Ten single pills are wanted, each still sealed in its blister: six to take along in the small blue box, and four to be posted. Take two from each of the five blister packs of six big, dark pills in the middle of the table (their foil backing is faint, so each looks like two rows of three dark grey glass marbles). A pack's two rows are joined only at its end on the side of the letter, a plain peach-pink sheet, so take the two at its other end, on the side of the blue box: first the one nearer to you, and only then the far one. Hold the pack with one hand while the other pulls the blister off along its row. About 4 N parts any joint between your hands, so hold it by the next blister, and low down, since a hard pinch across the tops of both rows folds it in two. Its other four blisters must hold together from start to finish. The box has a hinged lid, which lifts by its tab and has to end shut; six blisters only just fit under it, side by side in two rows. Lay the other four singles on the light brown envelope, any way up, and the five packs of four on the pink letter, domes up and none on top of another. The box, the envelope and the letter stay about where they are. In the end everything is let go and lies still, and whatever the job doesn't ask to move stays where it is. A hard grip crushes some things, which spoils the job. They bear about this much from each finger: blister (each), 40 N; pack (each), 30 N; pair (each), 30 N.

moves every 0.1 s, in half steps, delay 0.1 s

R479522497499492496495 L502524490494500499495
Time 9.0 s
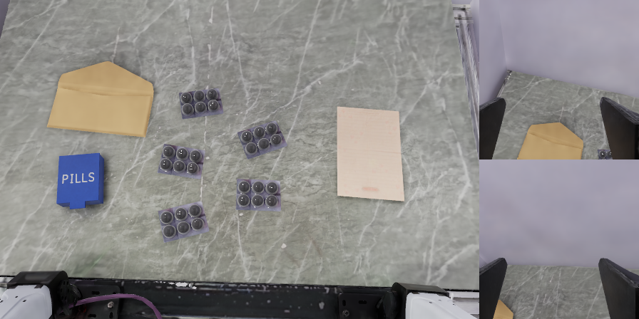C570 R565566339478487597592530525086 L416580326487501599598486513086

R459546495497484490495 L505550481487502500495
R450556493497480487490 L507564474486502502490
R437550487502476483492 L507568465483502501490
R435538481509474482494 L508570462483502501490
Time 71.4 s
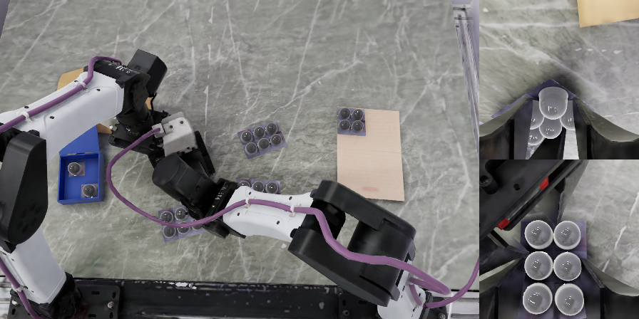C570 R470701325462551577589498545050 L465701327498600500529500596037

L497500500
hold
L497500500
L497500500499500498494
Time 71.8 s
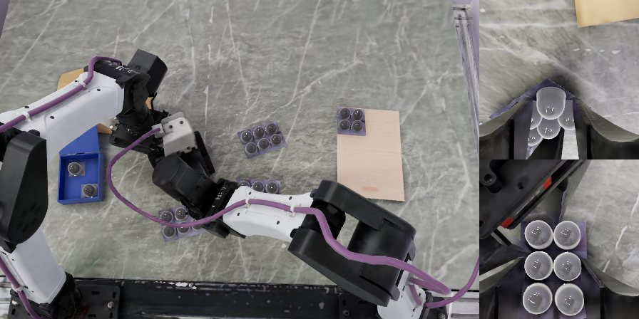C570 R470701325462551577589498546050 L465701327498600501529500596037

L497500500499500498494
L497498500500500500488
L497500500500500500488
L497500500500500500488
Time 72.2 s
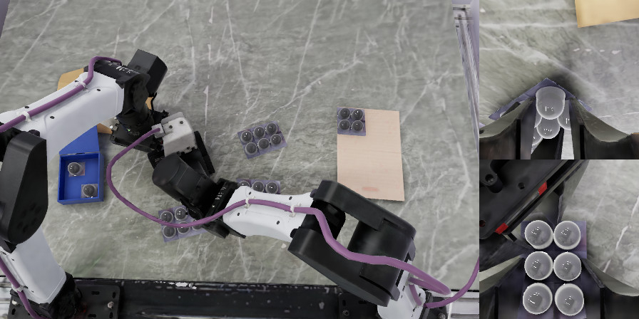C570 R470701325462551577589498546050 L465701327498600501529500596027

L498498501500500500488
L498498501500500500489
L500498500500500500494
L500498500500500500494
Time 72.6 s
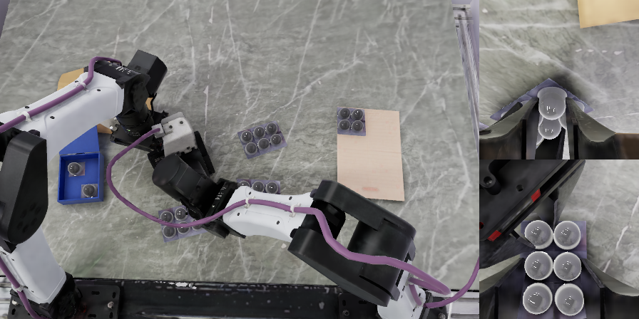C570 R470701325462551577589498546050 L465701327498600500529500596023

L500498500500500500494
L500498500500500500504
L498498507
L495498512
L491498521
L488498529
L484494537
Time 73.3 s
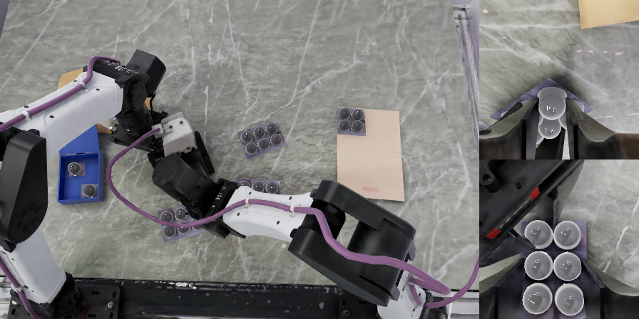C570 R470701325462552577589498546050 L465701327499600499529501596023

L480490548
L477468556507502502500
L473446564511504504500
R504504499 L468440571512518505500
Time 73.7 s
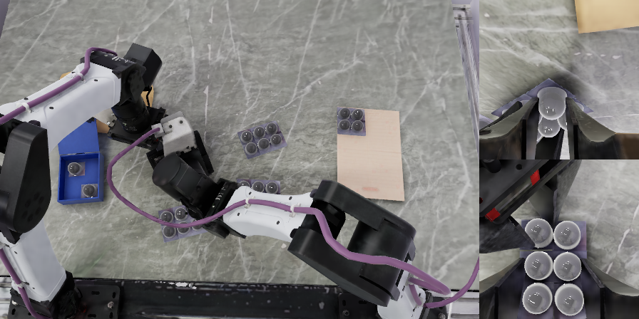C570 R469700325460550577589500546050 L463700328500600494530506595023

R509510495498500494500 L469438573514534504500
R509512495496498495500 L469452557509550505500
R507510496496500495500 L464468538502558509500
R505508496 L456476534501560510500
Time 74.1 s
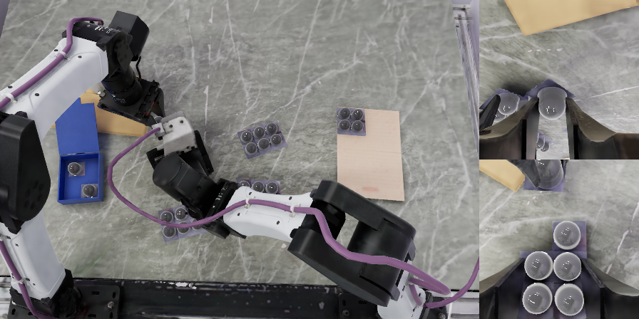C570 R469700325461550577589499546050 L460692339501600502542497591023

L453476537503562510500
L450476540503562510500
R497496503 L450478540503564510500
R496494501 L448482541503564510500
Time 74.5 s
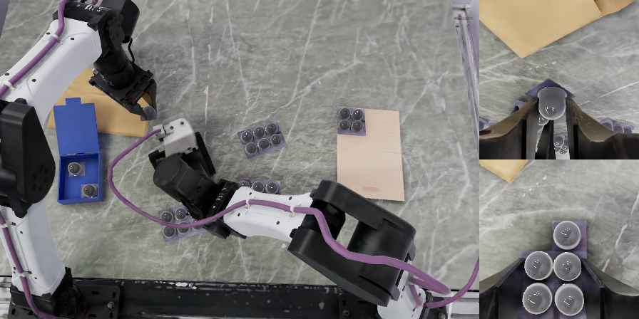C570 R470702325462552577589498546050 L455689345501600503564497576023

R496494501 L446486538504564507500
R497494503 L441488536504564507500
R497494503 L440488537504564507500
R497494503 L441490536505564509500
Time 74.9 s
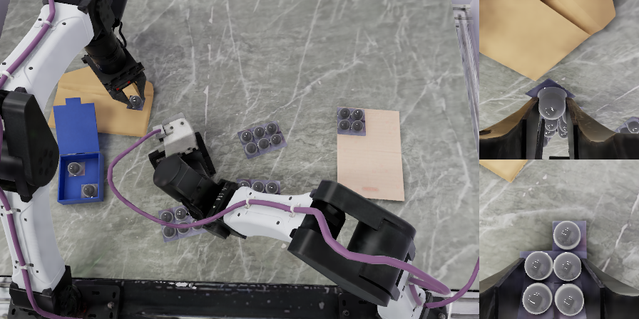C570 R470702325462552577589498546050 L448689350501600504583497556023

R497494503 L443492535506564508500
R497494503 L440496532505564509500
R497494503 L438496531506564508500
R497494503 L428506532505552506500
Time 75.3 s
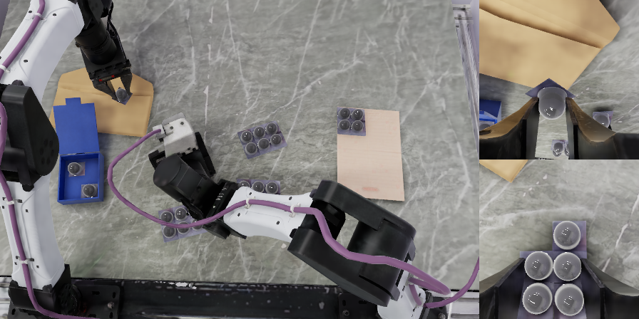C570 R470702324462552577589498546050 L440689354501600505595497531023

R497494503 L422512526505538506500
R496494501 L425516526505526506500
R496494501 L447510526507518505500
R496494501 L465518521508514504500
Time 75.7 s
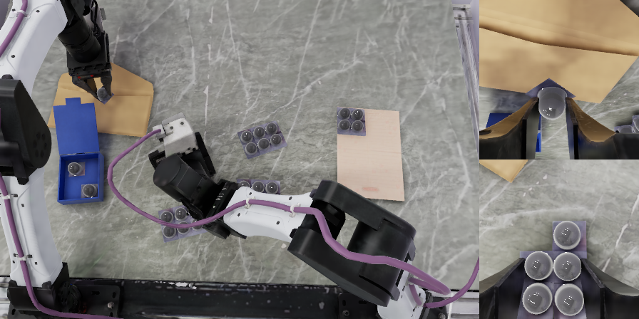C570 R470702324462552577589498546050 L430691355501600504599498515023

R497496503 L479526518508510504500
R498496501 L484530516507508502500
L485528510505504503500
L486522512505504503500
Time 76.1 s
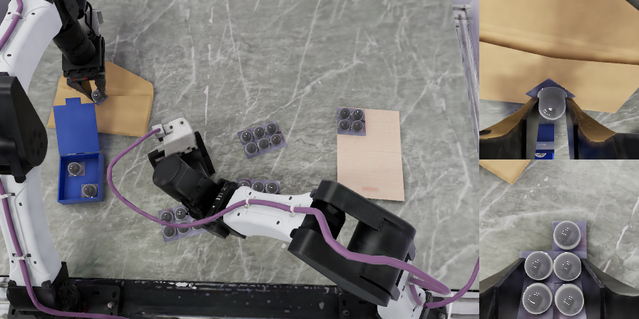C570 R470701325462551577589498546050 L427695356502600504599498510023

L489516512505502503500
L489514512505502503500
L491518511505502503500
L491522508
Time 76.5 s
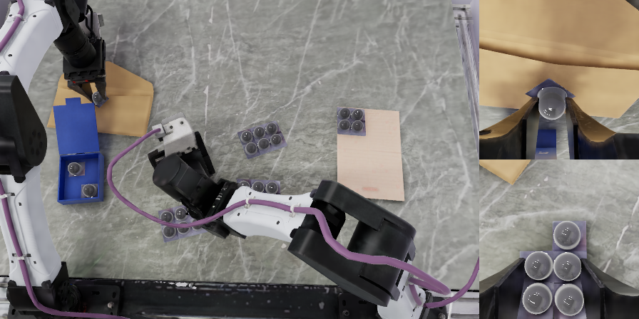C570 R470701325462551577589498546050 L426697356502600505599498510023

L490522506
L491514508
L491508511505500503500
L491504511
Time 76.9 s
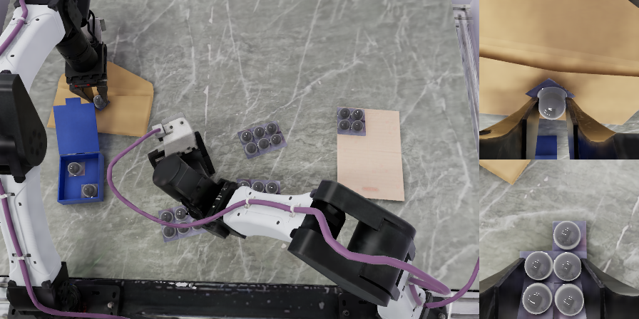C570 R470701325462551577589498546050 L426700355502600505600498510023

L491500511
L491500511
L491500508
L491500508
